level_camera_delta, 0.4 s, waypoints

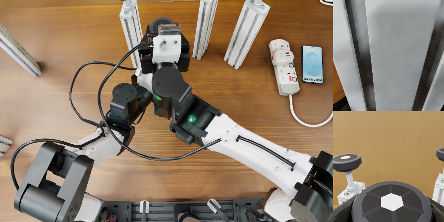R -17 538 365, -6 0 100, 100 2 6, 57. L -16 735 362, 57 19 80, 82 0 -58, 61. Camera 911, -2 95 31, 100 2 0

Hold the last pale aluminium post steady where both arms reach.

R504505498499560498487 L499500500499500500484
